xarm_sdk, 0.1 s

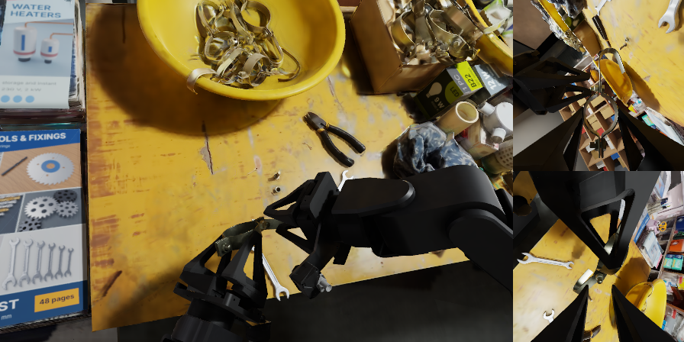R 507 -13 146, 26 56 -78, 67 48 56, 33. L 488 44 143, 84 -54 -8, 27 55 -79, 50. Camera 423 126 604, 32 -25 -92, -20 -96 19
right.set_servo_cartesian([507.2, -13.0, 146.4, 144.3, -14.9, 135.9])
right.set_gripper_position(281)
left.set_servo_cartesian([488.0, 43.8, 143.2, -96.1, 37.4, -126.2])
left.set_gripper_position(423)

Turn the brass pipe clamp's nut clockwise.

right.set_servo_cartesian([503.6, -8.5, 143.2, 144.8, -15.3, 136.2])
right.set_gripper_position(286)
left.set_servo_cartesian([488.1, 44.0, 143.2, -96.0, 37.4, -126.2])
left.set_gripper_position(66)
